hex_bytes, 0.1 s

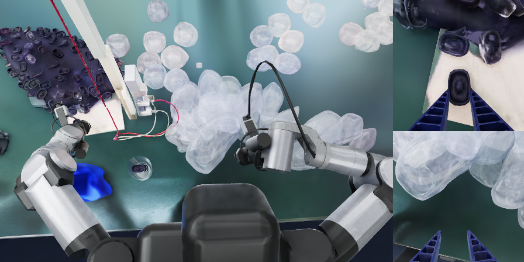R 171 986 255, -15 96 22, 95 8 29, 38. L -493 1169 432, -25 79 56, 91 0 41, 30. Camera 1197, 0 94 33, 100 0 0

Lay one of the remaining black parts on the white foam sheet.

800800800800800800A207FD8017F080080181796F
